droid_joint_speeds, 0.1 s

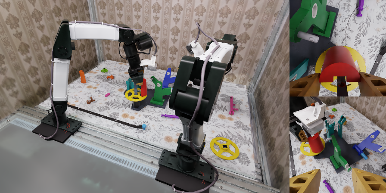R joints -10 66 63 -54 -59 -54, 270 -205 276, 42 79 -45, 89 -46 1, 39. L joints -48 107 100 -68 6 23, 269 -5 173, 9 -26 -96, -94 -33 1, 47. Camera -405 -304 598, 76 31 -58, 38 -92 0

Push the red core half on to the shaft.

[0.00, 0.00, 0.00, 0.00, 0.00, 0.00, 0.57, 0.00, 0.00, 0.03, -0.03, 0.00, 0.00, 0.98]
